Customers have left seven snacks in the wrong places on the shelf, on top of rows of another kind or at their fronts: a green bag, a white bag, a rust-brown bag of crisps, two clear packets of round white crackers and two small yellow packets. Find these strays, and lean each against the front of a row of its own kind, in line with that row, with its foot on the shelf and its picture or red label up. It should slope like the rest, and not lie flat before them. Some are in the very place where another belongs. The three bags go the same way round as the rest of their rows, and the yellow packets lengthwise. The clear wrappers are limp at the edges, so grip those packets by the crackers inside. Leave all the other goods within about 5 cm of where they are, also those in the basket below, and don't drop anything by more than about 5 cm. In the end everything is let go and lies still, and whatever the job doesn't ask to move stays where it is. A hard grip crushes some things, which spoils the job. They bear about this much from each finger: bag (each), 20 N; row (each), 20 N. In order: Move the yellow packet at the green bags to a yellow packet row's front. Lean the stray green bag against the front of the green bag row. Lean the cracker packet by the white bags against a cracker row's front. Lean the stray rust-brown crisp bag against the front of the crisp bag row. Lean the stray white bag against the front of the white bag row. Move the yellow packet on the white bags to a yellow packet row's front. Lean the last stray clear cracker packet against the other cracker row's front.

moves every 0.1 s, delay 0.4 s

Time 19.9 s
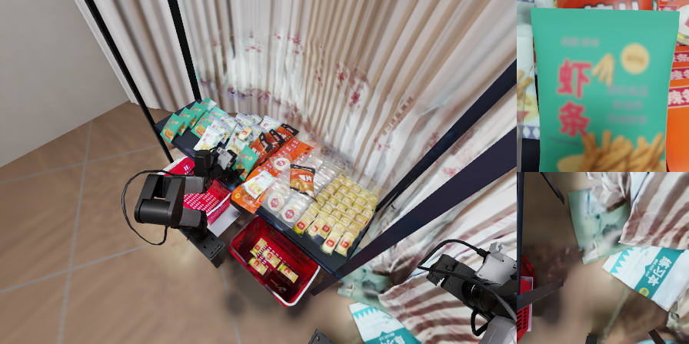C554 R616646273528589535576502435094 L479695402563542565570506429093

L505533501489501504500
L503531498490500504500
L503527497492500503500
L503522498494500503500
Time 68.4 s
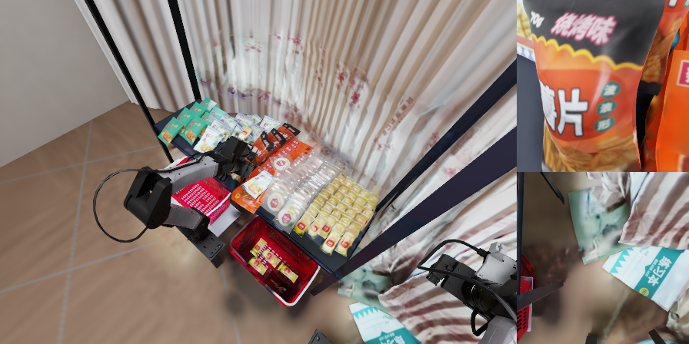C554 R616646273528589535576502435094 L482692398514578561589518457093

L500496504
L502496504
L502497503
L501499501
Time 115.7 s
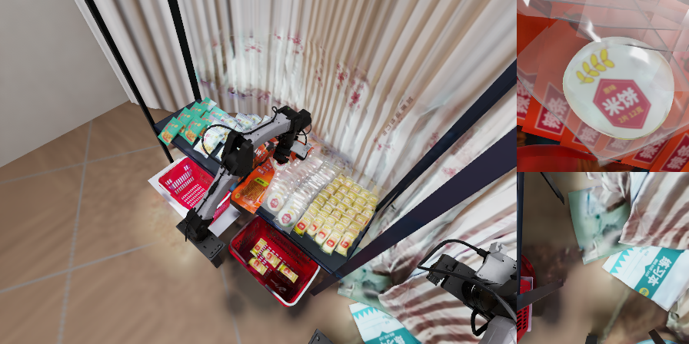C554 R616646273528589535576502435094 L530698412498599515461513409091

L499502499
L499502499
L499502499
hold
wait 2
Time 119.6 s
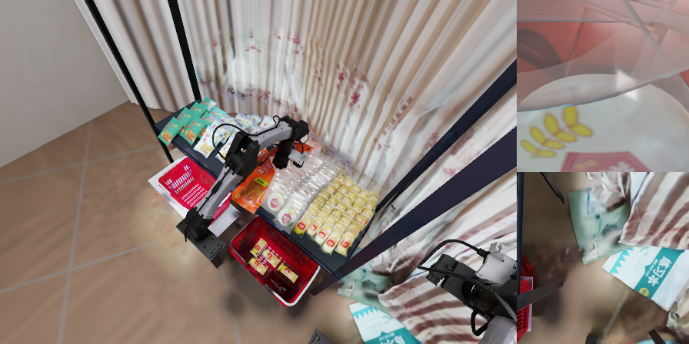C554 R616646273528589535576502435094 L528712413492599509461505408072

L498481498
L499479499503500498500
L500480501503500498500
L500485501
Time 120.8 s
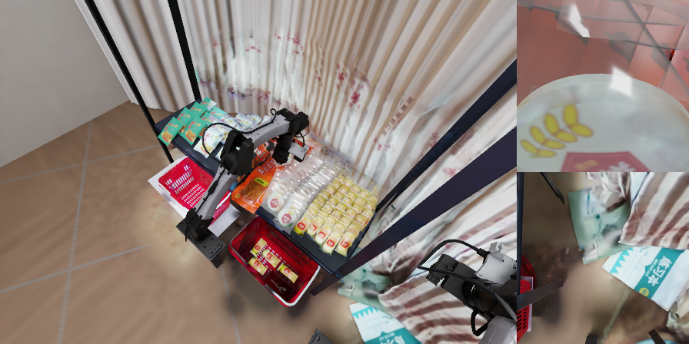C554 R616646273528589535576502435094 L528702413497599513462511408072

L503483486503489488500
L500472475504485483500
L504463471505483478500
L507465466505481475500
L508473462503481474500
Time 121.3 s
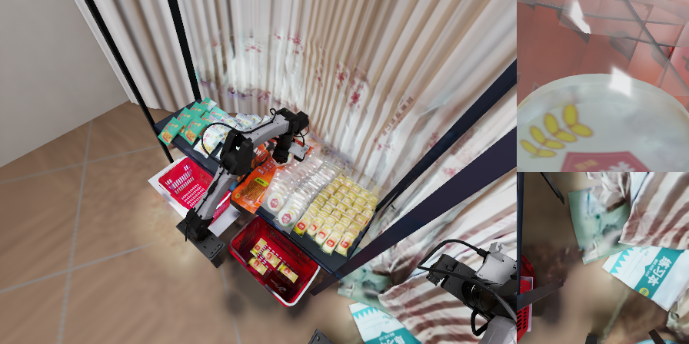C554 R616646273528589535576502435094 L527701412497599513464511407072

L506484460502480474500
L506490461502479473500
L506494461503478472500
L506496461503477471500
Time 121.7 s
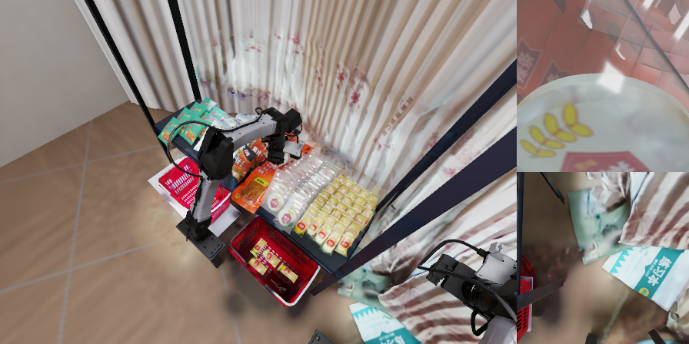C554 R616646273528589535576502435094 L522688401510598519482521404072

L506499462504476469500
L505501464505474469500
L503508465505473469500
L501512466506472469500
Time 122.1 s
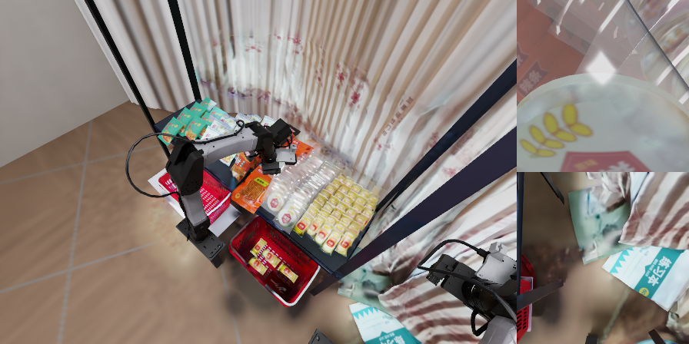C554 R616646273528589535576502435094 L517684385525593526505525403072

L500522465505476472500
L499529464504479475500
L504530479503483484500
L508528493502485491500
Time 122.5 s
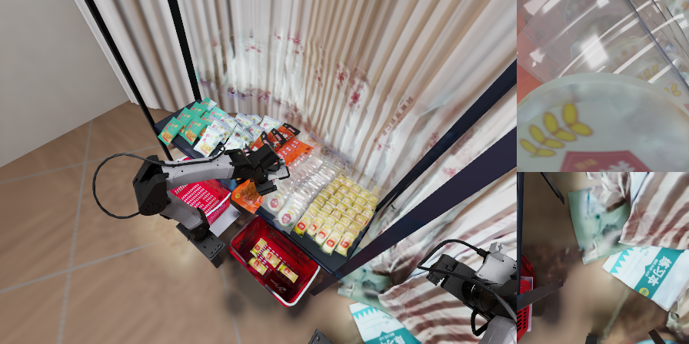C554 R616646273528589535576502435094 L513686367541585534530523407072

L514522508502486497500
L513524513502489502500
L511517510502492501500
L511505508502495497500
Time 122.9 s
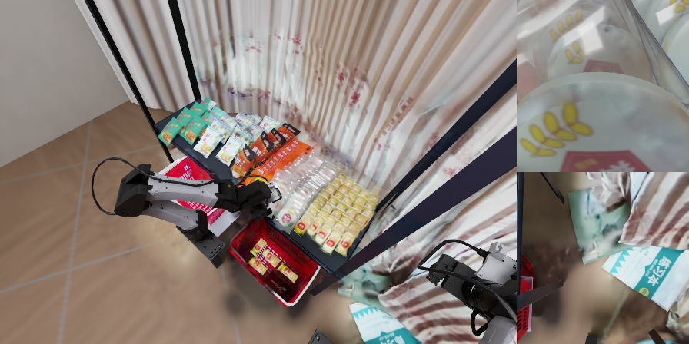C554 R616646273528589535576502435094 L510698352547578541543520412072

L513496508503496494500
L513495507503497494500
L512496506503497495500
L512496506503497495500
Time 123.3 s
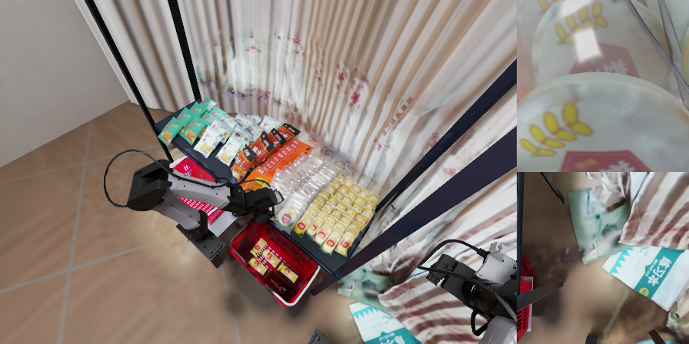C554 R616646273528589535576502435094 L510706353538581544549523416072

L510497506502498495500
L508497504502499496500
L505498502
hold
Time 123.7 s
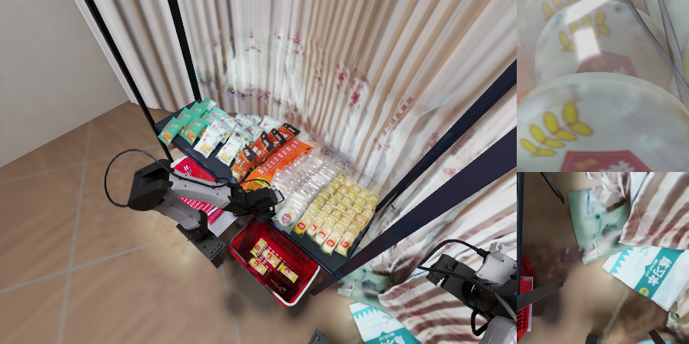C554 R616646273528589535576502435094 L511705354539580545550523417072

hold
L498502500
L498502499
L498503499
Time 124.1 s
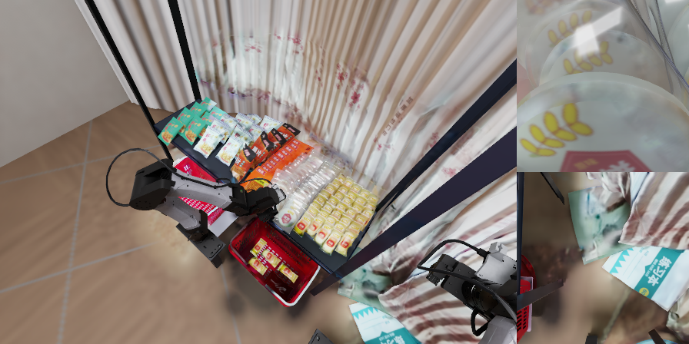C554 R616646273528589535576502435094 L514704355541578548553522418072

L498502499
L498502499
L498502499
L498502499
L498502499
L500511501498499505500
L501520503497499508500
L503521505497498509500
L507513505498499506500
L510506505498499503500
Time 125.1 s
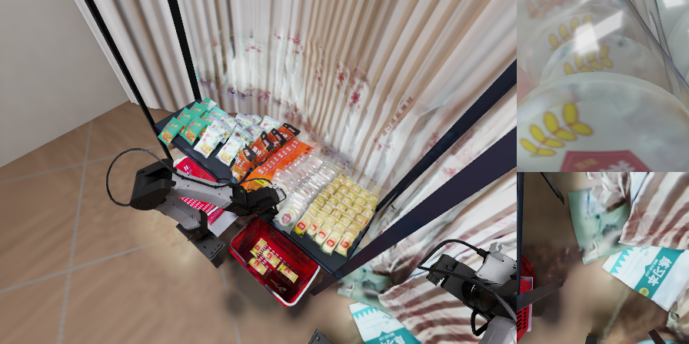C554 R616646273528589535576502435094 L514704355541578548553523418072

L509505505498499503500
L507503504
L506500502
L504497501
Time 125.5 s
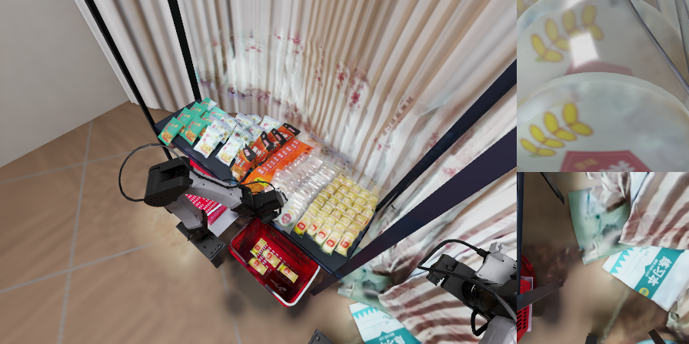C554 R616646273528589535576502435094 L513712356531583547551527418072

L504497500
L504497500499500499509
L504497500499500499509
L503498500499500499506
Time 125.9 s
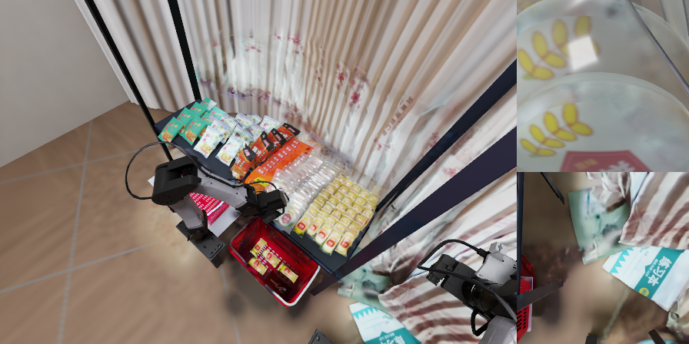C554 R616646273528589535576502435094 L514714357528584547551528419072

hold
hold
hold
L497490493500502495500
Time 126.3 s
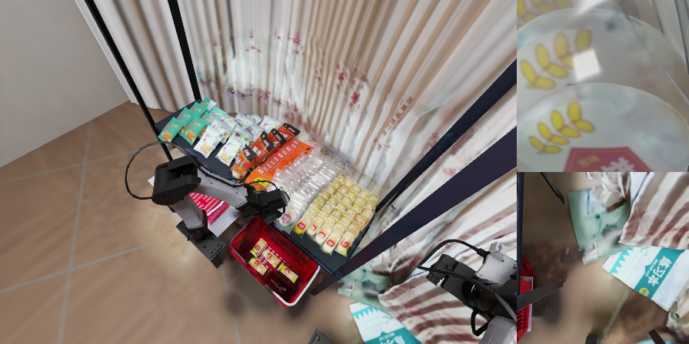C554 R616646273528589535576502435094 L515713357529583547551528419080

L494478489501503490500
L489468484500501486500
L485465481499499485500
L490470478496495490500
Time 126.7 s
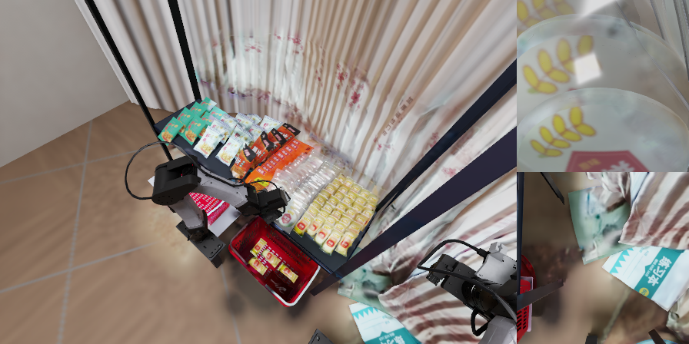C554 R616646273528589535576502435094 L515713357530584546551527419080

L495475477494491496500
L502477479492486501514
L509472484492482501514
L509475487491480503507
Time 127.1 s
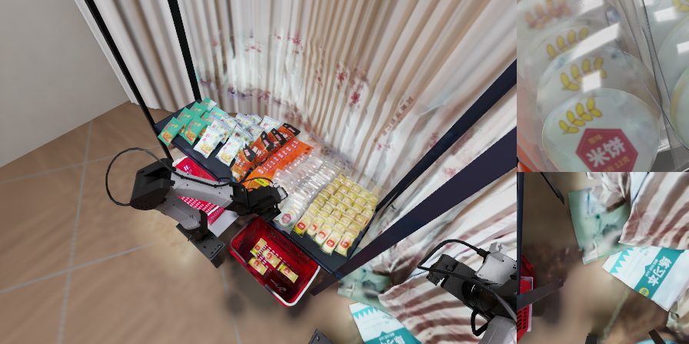C554 R616646273528589535576502435094 L515701354544577546555518418080

L505478488491479504500
L508477488493482503500
L512476487494485502500
L504486493498489503500
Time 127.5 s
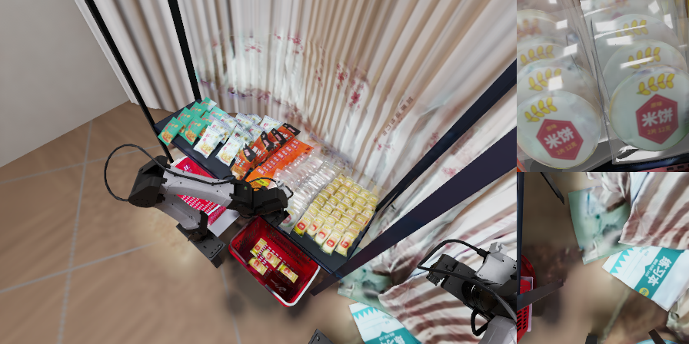C554 R616646273528589535576502435094 L521691346544579542563507422093

L495496498500493504500
L487504501502496505500
L489504502503498504500
L492503502503499503500
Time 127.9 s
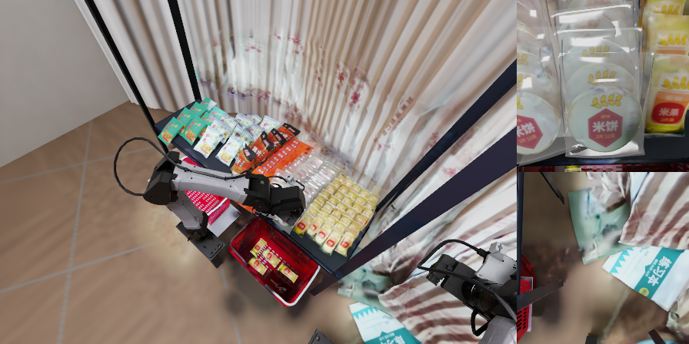C554 R616646273528589535576502435094 L529681341539583540574498432093

L493502501503499503500
L494502501503499502500
L496502502502499502500
L497501502
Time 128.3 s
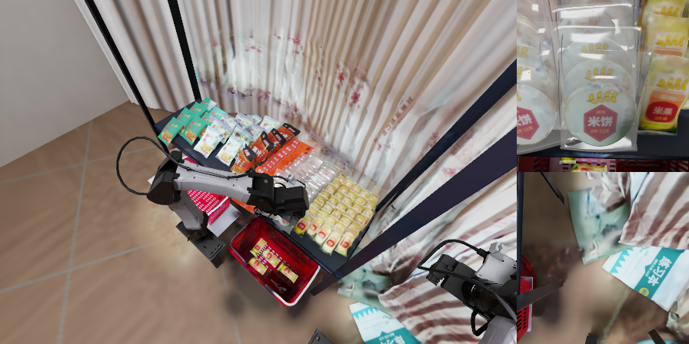C554 R616646273528589535576502435094 L528681341536584540576498436093

L498502502
L499502501
hold
hold
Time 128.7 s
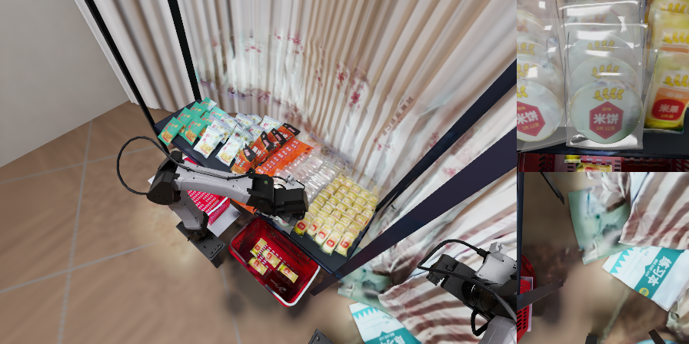C554 R616646273528589535576502435094 L527681341534584542577500436093

hold
hold
hold
hold
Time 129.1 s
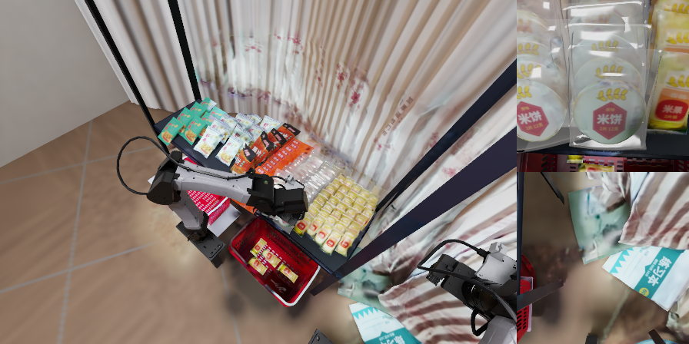C554 R616646273528589535576502435094 L527681341534584542577501436093

hold
hold
hold
hold
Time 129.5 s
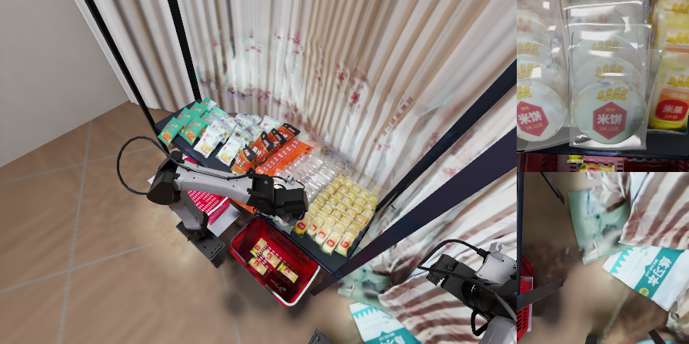C554 R616646273528589535576502435094 L527681341534584542577501436093

hold
hold
hold
hold
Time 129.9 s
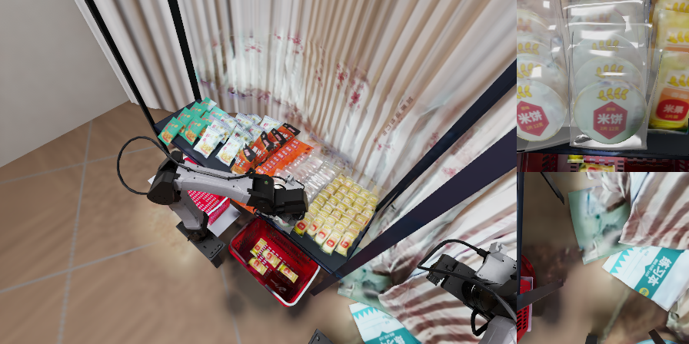C554 R616646273528589535576502435094 L527681341534584542577501436093

hold
hold
hold
hold
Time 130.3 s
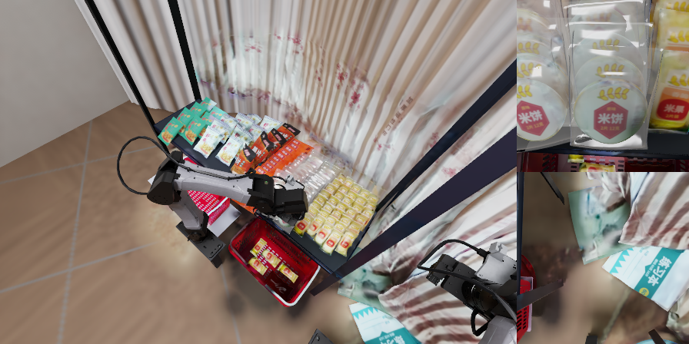C554 R616646273528589535576502435094 L527681341533584542577501436093

done
